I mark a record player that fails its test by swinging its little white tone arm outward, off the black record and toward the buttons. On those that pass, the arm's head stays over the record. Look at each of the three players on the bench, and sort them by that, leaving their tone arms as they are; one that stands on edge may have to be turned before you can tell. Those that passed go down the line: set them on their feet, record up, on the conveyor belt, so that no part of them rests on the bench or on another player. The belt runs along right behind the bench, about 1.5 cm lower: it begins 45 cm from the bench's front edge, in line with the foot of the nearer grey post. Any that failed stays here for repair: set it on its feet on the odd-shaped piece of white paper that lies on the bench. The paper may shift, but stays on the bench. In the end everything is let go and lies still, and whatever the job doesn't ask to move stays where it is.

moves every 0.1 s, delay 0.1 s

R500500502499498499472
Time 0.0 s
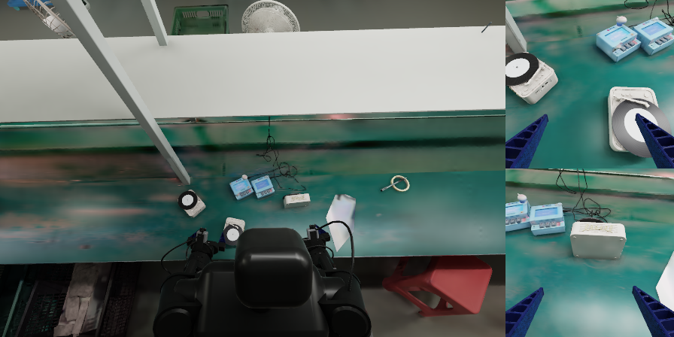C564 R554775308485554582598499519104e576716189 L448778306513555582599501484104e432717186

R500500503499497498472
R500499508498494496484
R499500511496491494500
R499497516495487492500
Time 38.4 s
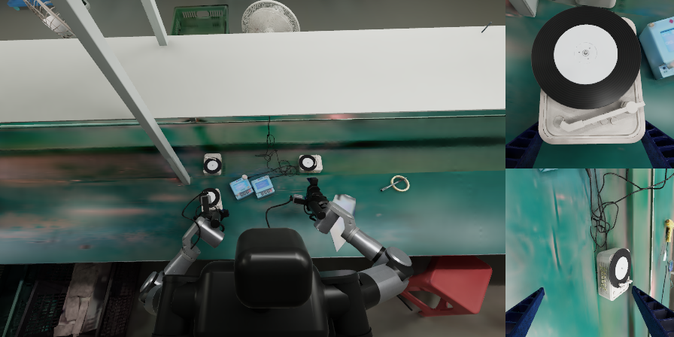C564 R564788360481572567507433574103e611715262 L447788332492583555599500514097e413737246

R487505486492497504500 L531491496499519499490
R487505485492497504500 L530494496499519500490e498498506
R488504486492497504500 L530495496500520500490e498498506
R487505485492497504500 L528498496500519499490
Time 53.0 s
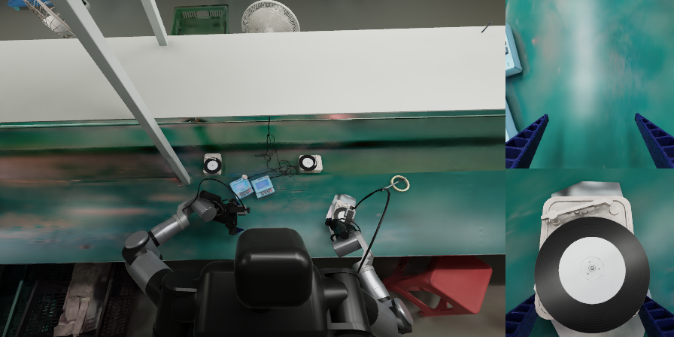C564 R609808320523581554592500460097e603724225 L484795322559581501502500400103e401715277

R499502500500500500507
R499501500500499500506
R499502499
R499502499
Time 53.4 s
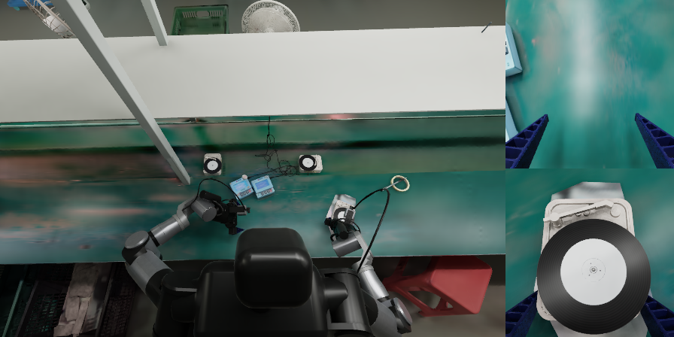C564 R609808321523580555592501461103e603724225 L484795322559581501502500400103e401715277

R499502498
hold
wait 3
R499498497
R498496495
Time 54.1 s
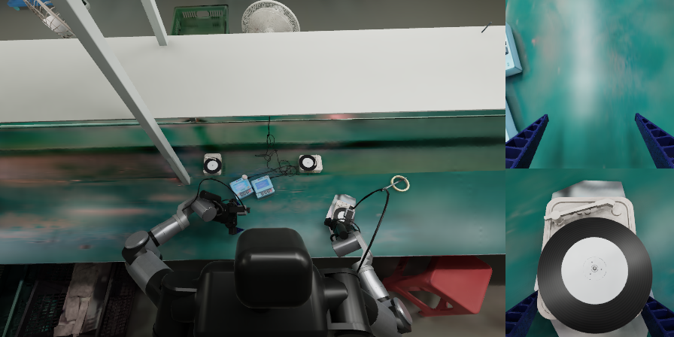C564 R608808320523581554592500461103e603724224 L484795322559581501502500400103e401715277

R496489490
R494484486
R492480481
R491478479
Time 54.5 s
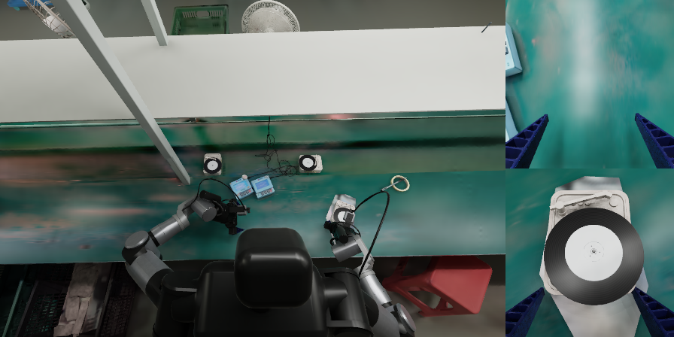C564 R606805315522581554592500461103e604722220 L484795322559581501502500400103e401715277

R490476476
R489474475
R489475475
R489475476
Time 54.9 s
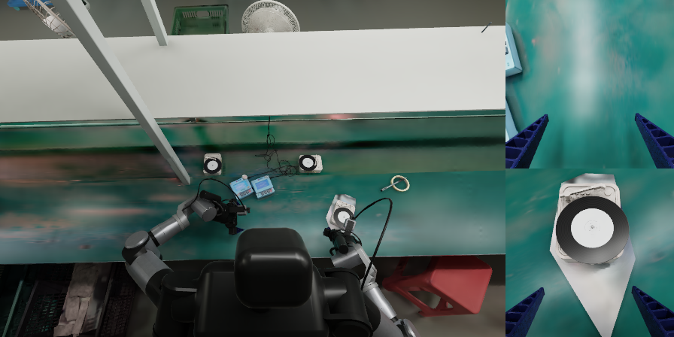C564 R601794304522581554592500461103e603715209 L484795322559581501502500400103e401715277

R494485486
R499494496
R502498501
R501498502
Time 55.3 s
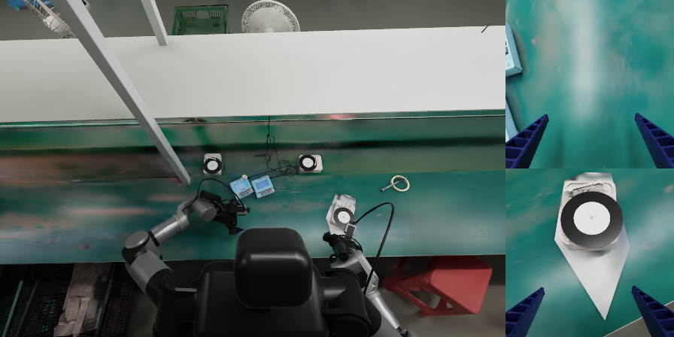C564 R599791300522581554592500461103e603712205 L484795322559581501502500400103e401715277

R501498502
R501498502
R500498501
hold
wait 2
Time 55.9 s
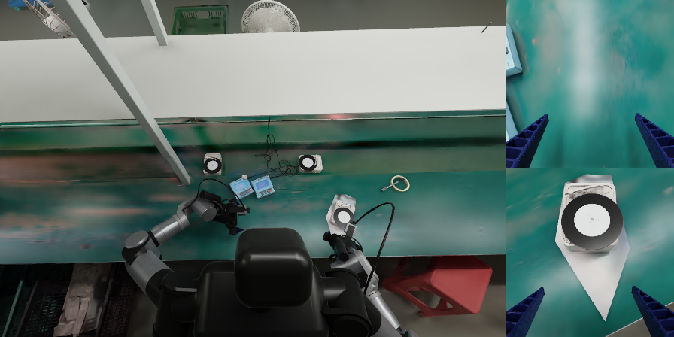C564 R599790300522581554592501461103e603712205 L484795322559581501502500400103e401715277

hold
hold
hold
hold
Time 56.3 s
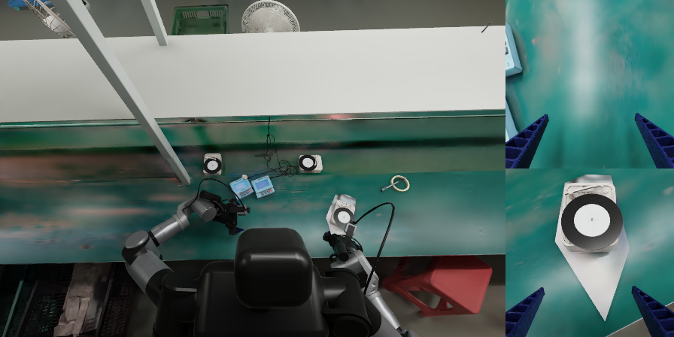C564 R599790300522581555592501461103e603712205 L484795322559581501502500400103e401715277

hold
hold
hold
hold
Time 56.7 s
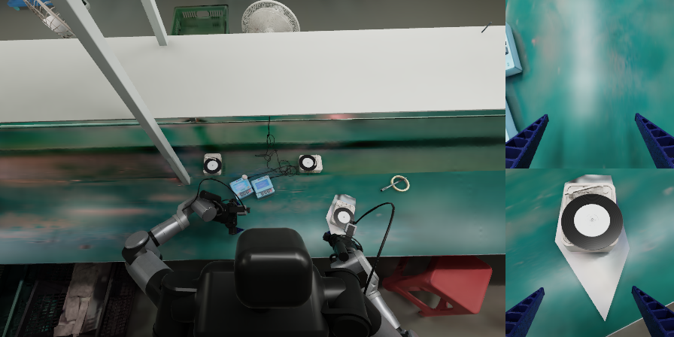C564 R599790300523581555592500461103e603712205 L484795322559581501502500400103e401715277

hold
hold
hold
hold
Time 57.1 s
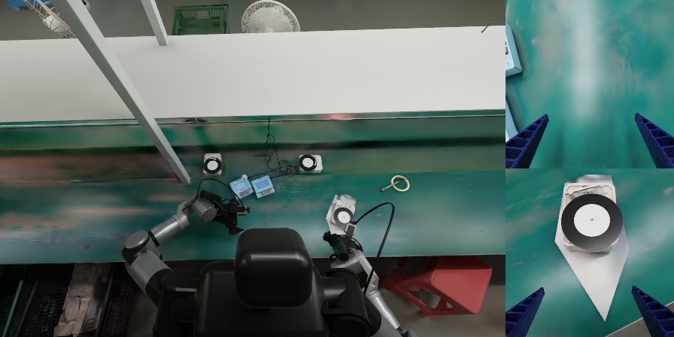C564 R599790300523581554592500461103e603712205 L484795322559581501502500400103e401715277

done
